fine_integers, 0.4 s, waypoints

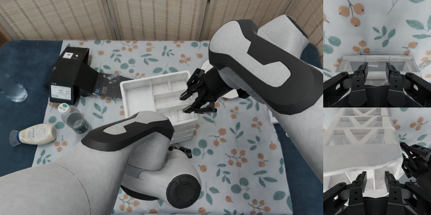R 508 -88 239, -12 59 -80, -98 -18 2, 34. L 399 -30 92, 44 7 -90, -16 99 0, 34. Camera 226 -13 864, 39 0 -92, -2 -100 -1
50832,-8814,23887,-20312,17123,6952,3366,39931,-3010,9227,-2175,26716,486,3364

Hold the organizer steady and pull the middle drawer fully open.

50947,-8515,23269,-20278,16997,6778,3406,40255,-2957,8813,-2321,26651,549,3402
